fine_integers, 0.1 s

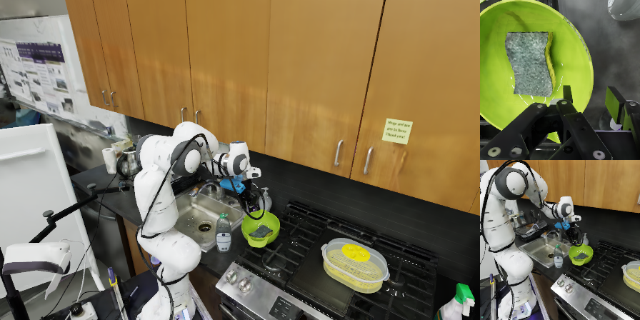R 458 158 367, 6 -15 -99, -15 98 -16, 41. Camera -210 -722 1145, 52 74 -42, 82 -58 0
45835,15802,36725,-2377,30713,-2404,4080

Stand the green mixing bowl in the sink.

45677,16738,36722,-2186,30991,-2632,4019
